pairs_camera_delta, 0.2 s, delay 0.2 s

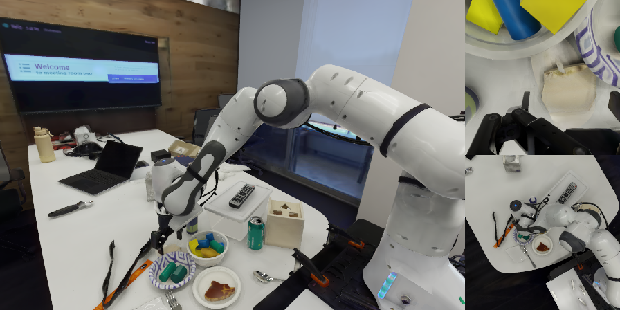R -232 345 850, -2 94 33, -53 27 -80, 88. Camera 641, 3 -94 -33

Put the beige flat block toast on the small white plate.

position x=-10 y=+19 z=+9 rotation rx=+0.0 ry=-1.6 rz=+0.0 grip=+1
